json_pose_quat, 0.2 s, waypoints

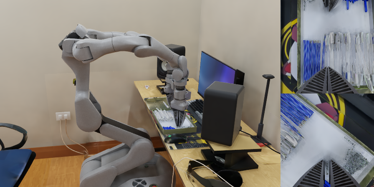R 567 -166 16, 2 4 -100, 66 -75 -1, 12. L 567 16 42, 1 -17 -99, -100 -3 -1, 0. Camera 108 -1759 819, 13 93 -34, 99 -13 0
{"right": {"position": [0.567, -0.166, 0.016], "rotation": [0.013, -0.936, -0.351, -0.017], "gripper": 0.012}, "left": {"position": [0.567, 0.016, 0.042], "rotation": [0.058, 0.716, -0.693, 0.065], "gripper": 0.000}}

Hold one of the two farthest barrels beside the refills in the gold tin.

{"right": {"position": [0.569, -0.168, 0.014], "rotation": [0.010, -0.935, -0.353, -0.020], "gripper": 0.013}, "left": {"rotation": [0.058, 0.715, -0.694, 0.065]}}
